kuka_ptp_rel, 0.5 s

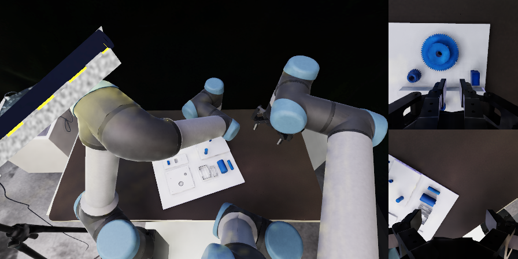R joints -203 -116 116 -88 -89 18, 329 -238 309, -1 3 -100, -65 -76 -1, 85. L joints -223 -64 102 -129 -90 -62, 530 -58 68, 1 0 -100, 32 -95 0, 19. Camera -87 9 934, 57 2 -82, 1 -100 -1

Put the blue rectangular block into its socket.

L: PTP_REL {A1 -0.02, A2 -0.02, A3 0.05, A4 -0.04, A5 0.00, A6 -0.02}
L: GRIP(19.0)
